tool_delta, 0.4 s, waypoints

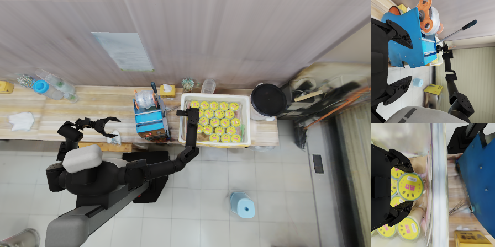R 45 1296 324, 0 100 0, 7 0 100, 85. L -484 1060 203, 95 31 -9, -9 0 -100, 92. Camera 1456, -1 98 22, 100 1 0

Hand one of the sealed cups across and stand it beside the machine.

R499502402499500500482 L569443484503500499499
